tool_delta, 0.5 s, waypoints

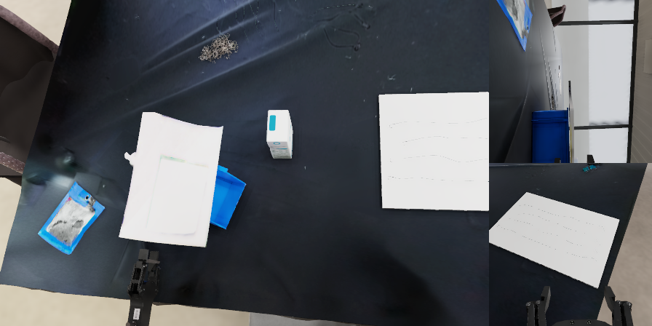R 440 701 74, -27 61 75, 94 1 33, 70. L -326 775 70, 9 0 100, 1 -100 0, 35. Camera 858, -17 94 30, 98 18 0

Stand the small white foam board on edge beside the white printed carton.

L501497537500499499492
